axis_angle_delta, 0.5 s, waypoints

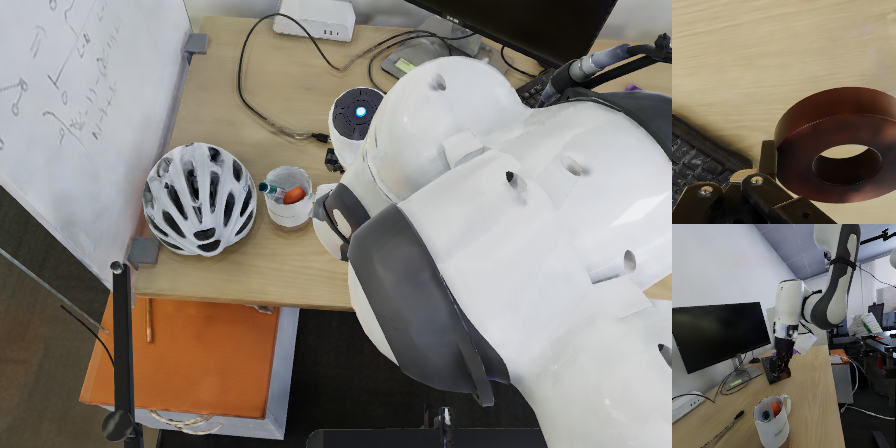R 623 182 134, 32 -10 -94, 26 96 -1, 74. Camera 101 256 965, 46 -1 -89, -2 -100 1

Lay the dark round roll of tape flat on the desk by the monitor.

position: 13.3 -1.8 -6.7; rotation: -0.04 -0.57 0.82 7.9; gripper: 3.4
